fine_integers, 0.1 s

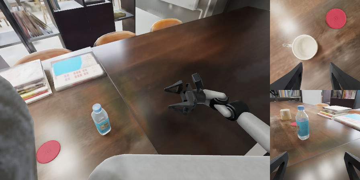R 423 -74 136, -3 100 -5, 100 3 0, 89. L 99 496 212, 46 1 -89, 0 -100 0, 41. Base. Camera 64 60 552, 69 1 -72, 1 -100 0
42260,-7400,13630,-12231,-12563,-11677,8900,9884,49584,21218,-30473,-33,-7424,4142,0,0,0

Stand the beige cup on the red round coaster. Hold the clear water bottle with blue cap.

42256,-7388,13646,-12247,-12558,-11699,8893,9874,49598,21213,-30470,-8,-7412,4194,589,406,0
